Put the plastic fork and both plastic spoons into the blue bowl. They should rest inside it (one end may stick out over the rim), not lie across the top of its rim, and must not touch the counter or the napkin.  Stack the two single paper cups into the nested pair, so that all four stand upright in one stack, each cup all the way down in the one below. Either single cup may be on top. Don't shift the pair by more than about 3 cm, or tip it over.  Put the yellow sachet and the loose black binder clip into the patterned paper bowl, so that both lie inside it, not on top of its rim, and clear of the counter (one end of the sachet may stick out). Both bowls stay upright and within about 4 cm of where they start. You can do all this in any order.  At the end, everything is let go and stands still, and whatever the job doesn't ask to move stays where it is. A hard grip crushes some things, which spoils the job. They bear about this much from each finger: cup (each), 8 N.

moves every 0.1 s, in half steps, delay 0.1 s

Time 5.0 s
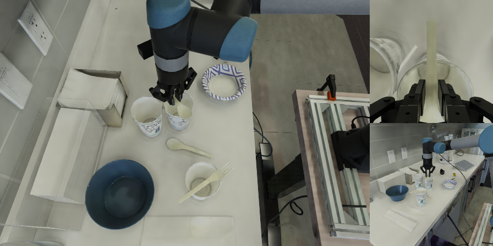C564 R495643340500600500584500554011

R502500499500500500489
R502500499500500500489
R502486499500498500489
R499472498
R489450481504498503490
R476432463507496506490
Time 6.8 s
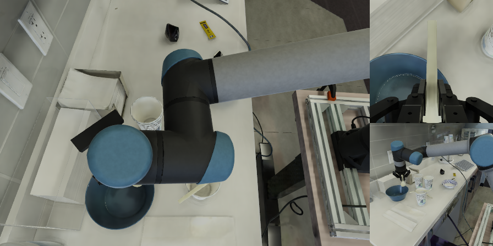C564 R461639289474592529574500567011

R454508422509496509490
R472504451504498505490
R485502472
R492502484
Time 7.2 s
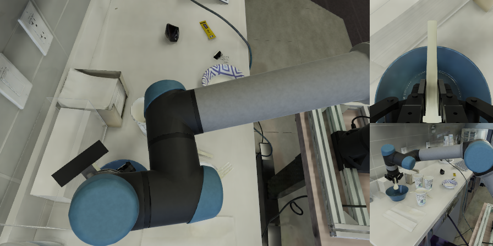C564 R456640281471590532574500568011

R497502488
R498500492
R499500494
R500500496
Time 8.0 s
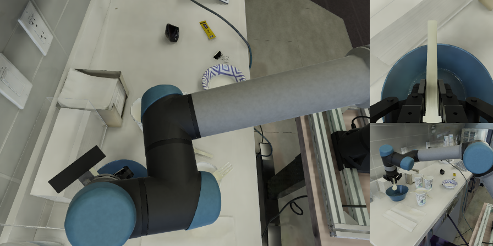C564 R456640279470590532573500568011

hold
R498522501
R496544502
R496578500
R496604500
R496606502
R498598501
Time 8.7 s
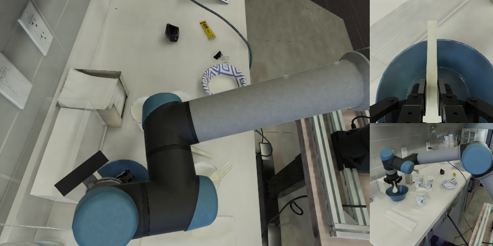C564 R455649279470590532573500568011

R499580503
R499562503
R501542502
R501526502
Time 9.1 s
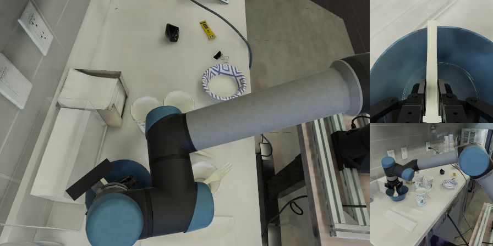C564 R455658279470590532573500568011

R501516502500500500515
R499508503500500500515
R499506503500500500515
R499504503500500500515
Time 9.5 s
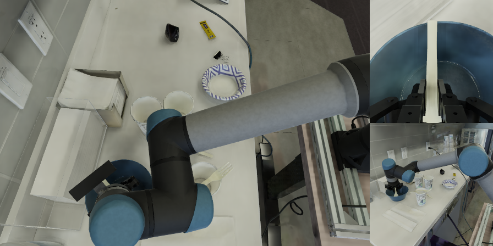C564 R455660279470590532573500568014

R499502503500500500512
hold
hold
hold
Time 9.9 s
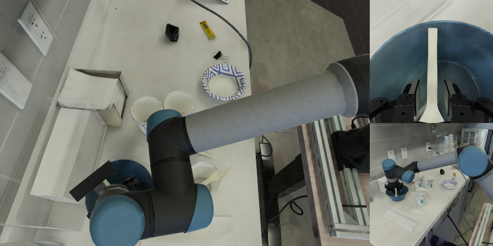C564 R455660279470590532573500568026

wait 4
R512478492499492498500
R523460487496486497500
R562430486491460491500
R598404487487438486500
R633390492484410476500
R659382500483386468500
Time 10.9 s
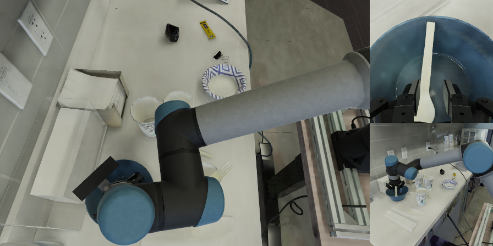C564 R463653278470593523560499580026

R677382505485370463500
R688382509488358457500
R693384511495356456500
R694384512499358456500
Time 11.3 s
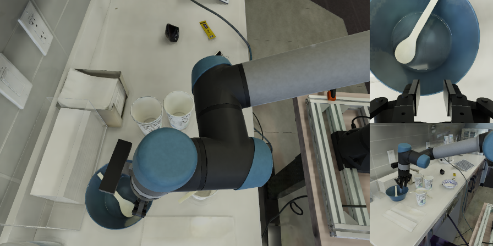C564 R483640279480598504509498600026

R680394512504376461500
R667402512506394466500
R638420510506420475500
R610434508505442482500
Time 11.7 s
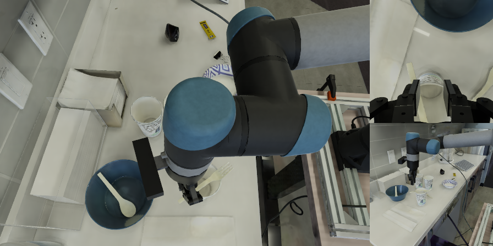C564 R504628280496600499460499591026

R575454504504464489500
R548470504502480495500
R527480501502490499500
R515488499
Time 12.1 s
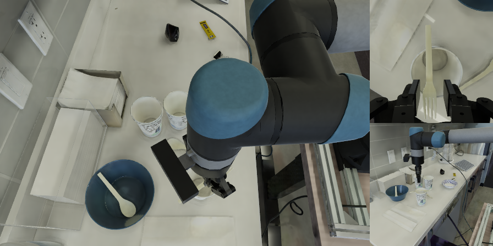C564 R512623281500600500447500585026

R509490500
R506492499
R504494498
R504496498
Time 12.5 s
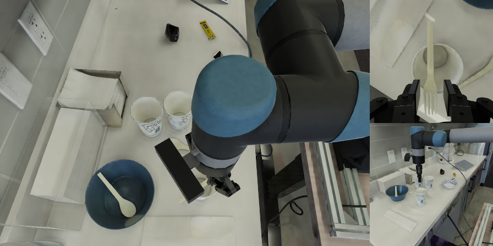C564 R513623281500600500446500584026

hold
hold
hold
hold
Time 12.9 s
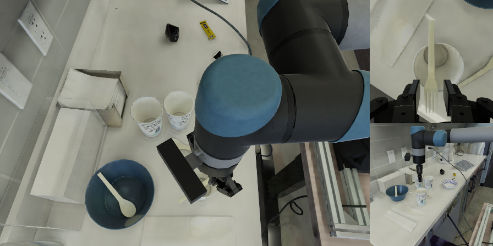C564 R514622281500600500446500584026

hold
R497524499
R497548499
R497580499
R497608499499498498500
R498610501
R498604501
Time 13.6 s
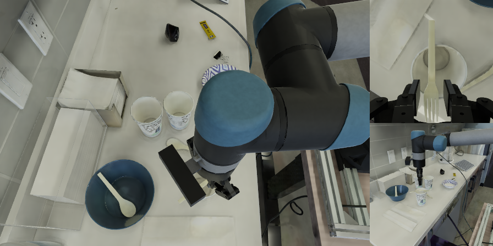C564 R514631281500600500446500584026

R498584501
R498568501
R498546501
R498532501
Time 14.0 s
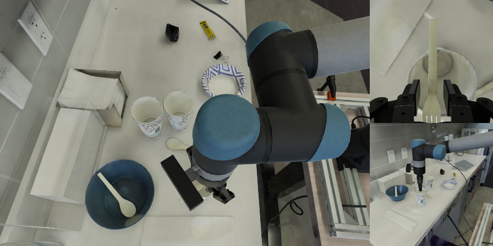C564 R514640281500600500445500584026

R498520501
R498512501
R498510501
R498508501
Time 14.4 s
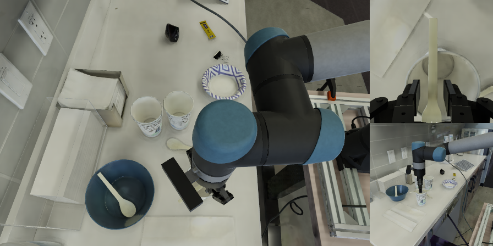C564 R514642281500600500445500584026

R498506501
R498504501
hold
hold
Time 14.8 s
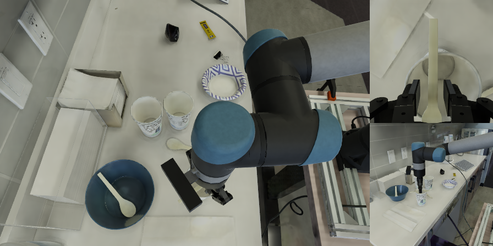C564 R514643281500600500445500583026

hold
hold
hold
R501498502500502500474
R501498502500502500474
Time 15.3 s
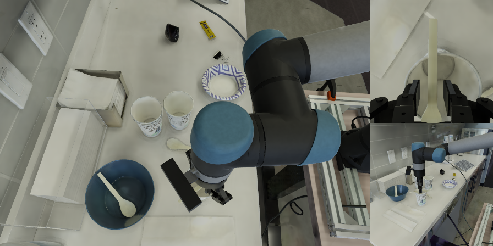C564 R514643281500600500445500584026

R500498500500500500474
hold
R500498500500500500484
R500498500500500500490
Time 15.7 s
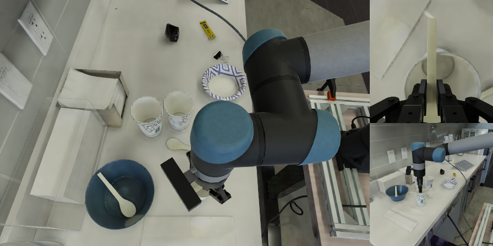C564 R513643281501600500445500584010

R500498500500500500490
R497484499499500503490
R493470499
R453460498495500509490
R413454499493500512490
R360466498486500522490
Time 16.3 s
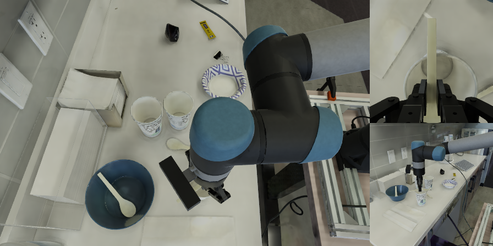C564 R511640281498600499445500584010

R318484495481500529490
R287500494475500536490
R271512493473500541490
R266528496472500544490
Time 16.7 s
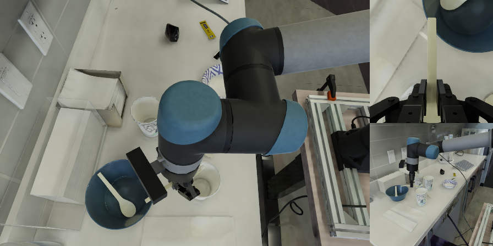C564 R489637280486599491446500584010

R266540496472500544490
R301572497476500538490
R337600497480500532490
R391610498484500523490
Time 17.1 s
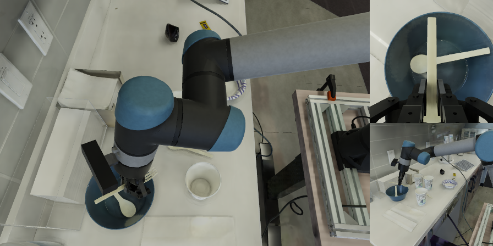C564 R463643279470593480446500584010

R433612499490500516490
R464594499494500510490
R482578500
R493554499
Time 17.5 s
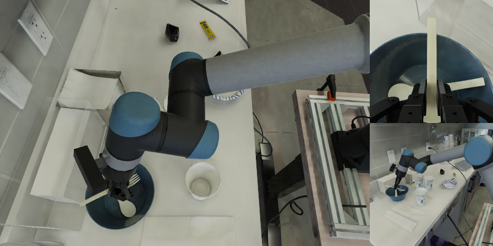C564 R455654279463590476446500584010

R498536501
R500524500500500500515
R500516500500500500515
R500512500500500500515
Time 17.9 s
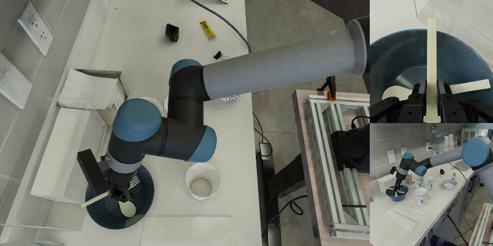C564 R454658279463590476446500584010

R500510500500500500515
R500510500499500498512
R500508500
R503506501
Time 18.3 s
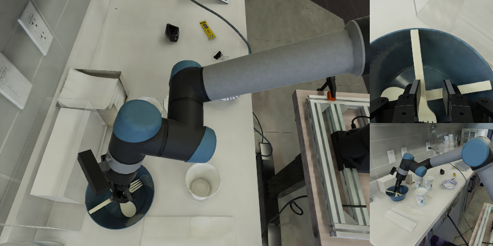C564 R454658279463590476445500584025

R503504501
R503504501
R503504501
R517486503503500496500
R529466506505500496500
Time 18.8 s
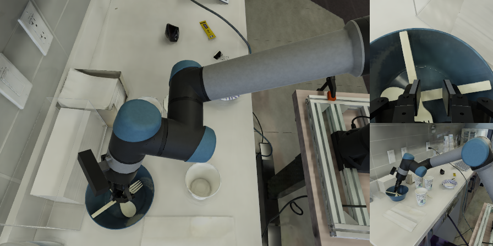C564 R454658279463590476446500584025

R572444503512502492500
R610422499519504489500
R648412490528506485500
R677408481535506481500
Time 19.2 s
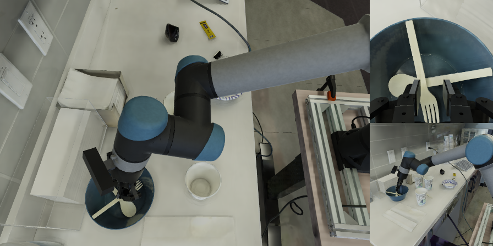C564 R463653280466592481447498584025

R694410475541506479500
R703412470544506477500
R706414469547504478500
R709414470547504478500
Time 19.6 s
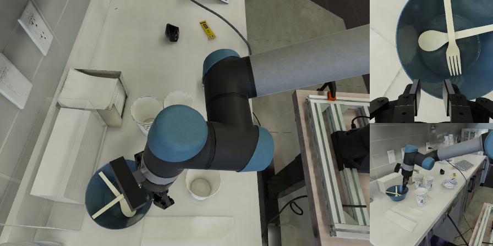C564 R485644277475597498448489585025

R701424471542502480500
R691432474536502483500
R660460482529502486500
R629486488522500490500
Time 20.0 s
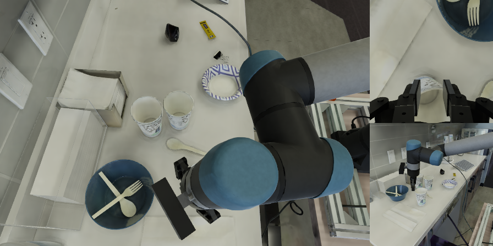C564 R508636274484598514448479583025

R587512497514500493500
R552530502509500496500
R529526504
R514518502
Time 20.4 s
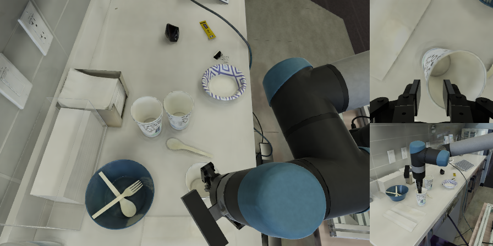C564 R518639274487597520447476582025

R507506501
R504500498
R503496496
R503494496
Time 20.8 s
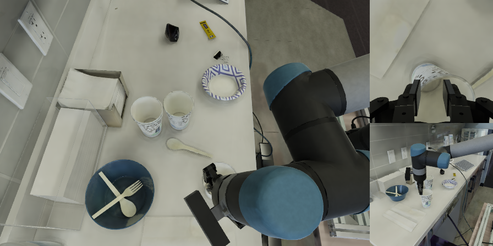C564 R519640274487597521448476582025

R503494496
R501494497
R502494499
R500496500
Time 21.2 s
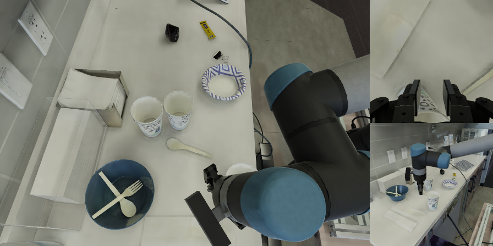C564 R519640274487597521447475581025

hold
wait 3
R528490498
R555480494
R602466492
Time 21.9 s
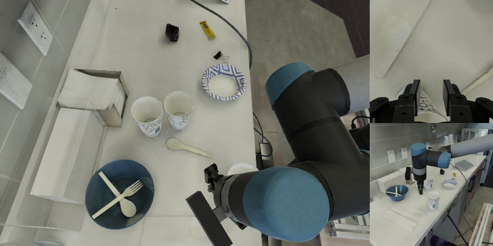C564 R520639274487597521448475581025

R643456488
R648470490
R643488494
R603518502
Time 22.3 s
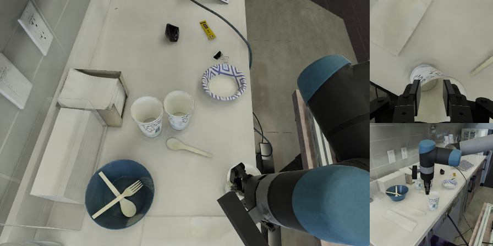C564 R536634273486597521448475581025

R565542507
R535542508
R516532506
R508520503
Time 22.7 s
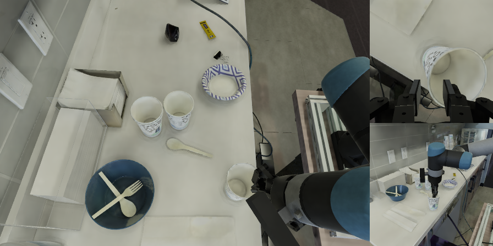C564 R544638273487597521447475581025

R504512503
R501506502
R501504502
hold
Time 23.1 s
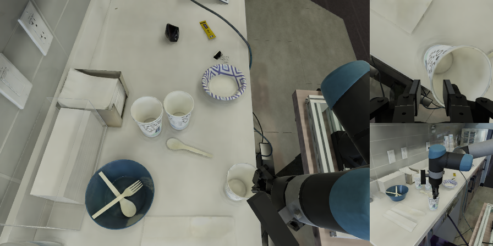C564 R544639273487597521447475581025

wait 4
R496514506
R494530510
R492540511
R492548511
R494546510
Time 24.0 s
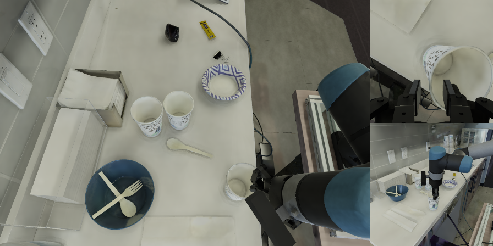C564 R544642274486597521448475581025

R494542507
R496530506
R497522504
R498514501
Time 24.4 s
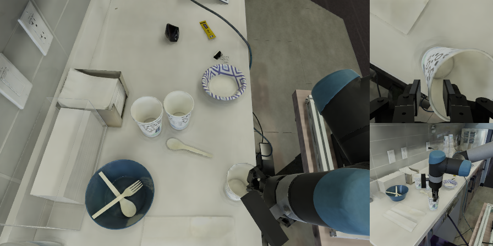C564 R543647275486597521448475581025

R498510501
R500506500
R500506500
R500504500
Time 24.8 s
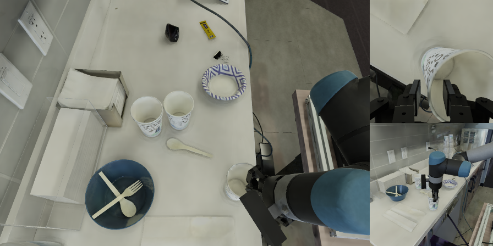C564 R543647276486597521448475581025

hold
hold
hold
hold
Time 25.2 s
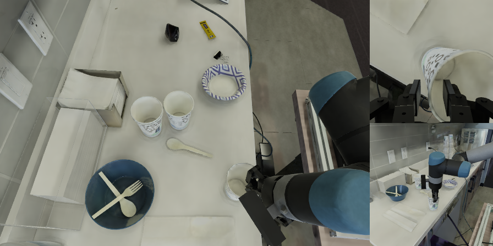C564 R543648276487597521447475581025

hold
R500498500501498502481
R500498500501498502481
R500498500501498502481
hold
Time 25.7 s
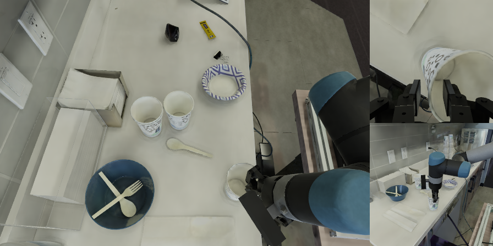C564 R543648276487597521447475581015

R501498497500500500491
hold
hold
R499484498
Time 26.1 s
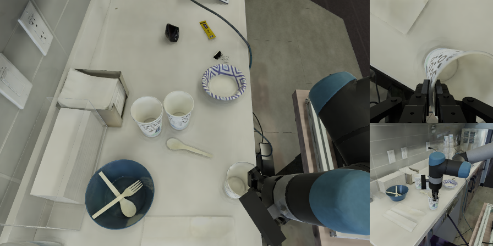C564 R543648276486597521447475581006

R498470501
R482442513
R465418525
R438406547
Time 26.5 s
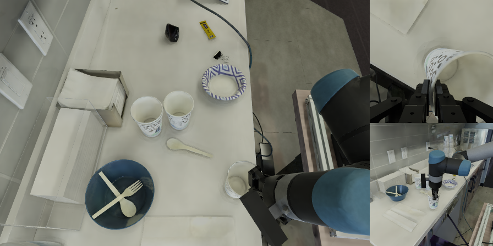C564 R542644276486597521447475581006

R417402563
R398408579
R387416589
R379424595
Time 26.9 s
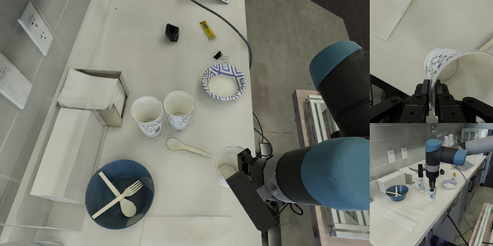C564 R532632283486597521447475581006

R376430598
R373432600
R373434602
R372434603
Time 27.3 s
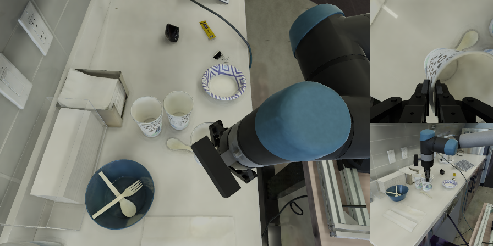C564 R517623294486597521447475581006

R372434603
R372436603
R372436603
R372438603
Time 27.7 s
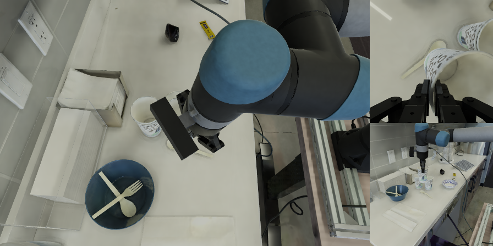C564 R502614306486597521447475581006

R372442603
R382458596
R393476586
R421504566
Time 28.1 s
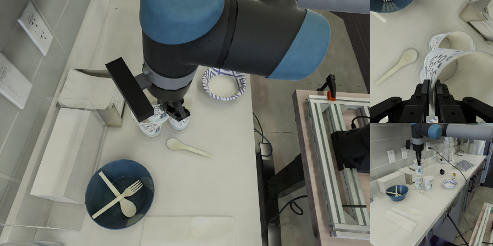C564 R487607317486597521447475581006

R446528545
R467532529
R482528517
R490520511
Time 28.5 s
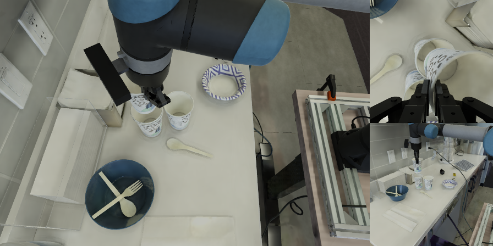C564 R481609322486597521447475581006

R494516510
R494512507
R496510506
R497508504
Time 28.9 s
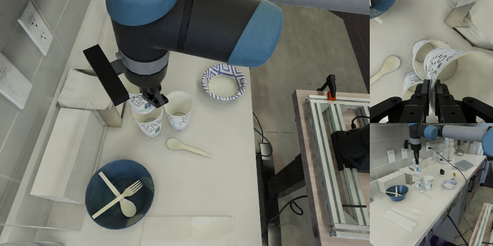C564 R481610323486597521447475581006

R499504503
hold
hold
hold
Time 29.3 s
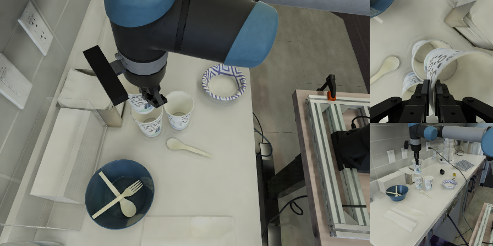C564 R480611323487597521447475581006

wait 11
R502520499
R501544502
R501572502
R499594503
R499608503
R499618503
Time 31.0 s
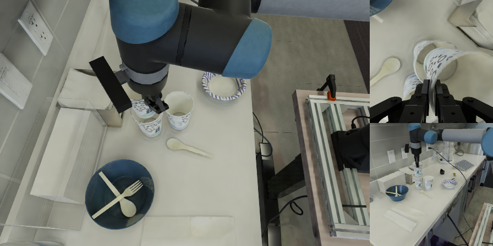C564 R481620323487597521447475581006

R499610503
R497602504
R497584504
R497568504
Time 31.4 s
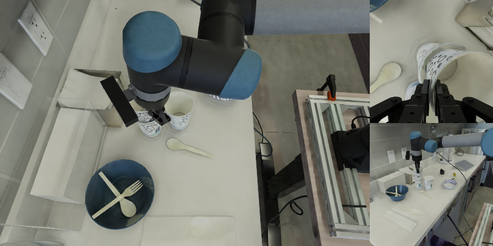C564 R481632323486597521447475581006

R497548504
R497532504
R497522504500500500516
R497514504500500500516
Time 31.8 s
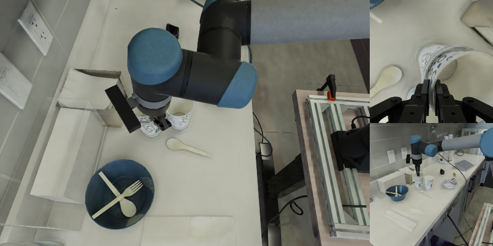C564 R481636323486597521447475581006

R497510504500500500516
R497506504500500500516
R498502501500500500507
hold
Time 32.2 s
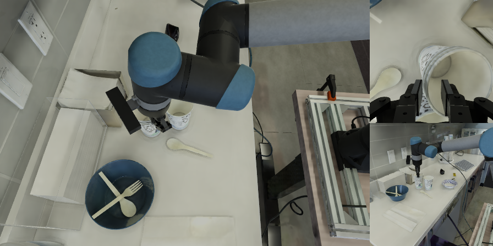C564 R480638324486597521447475581022

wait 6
R513476500500490500500
R525458501500478500500
R568448523500438500500
R607446544500400500500
